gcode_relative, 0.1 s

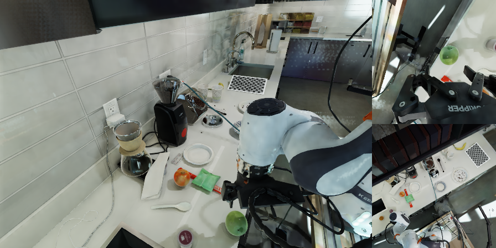R 342 212 124, -2 -3 -100, 88 48 -4, 88. Camera 348 574 640, 39 -74 -55, -90 -44 -3

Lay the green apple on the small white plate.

G91 G1 X0.6 Y0.6 Z0.2 A0.0 B0.0 C0.0 S87.8
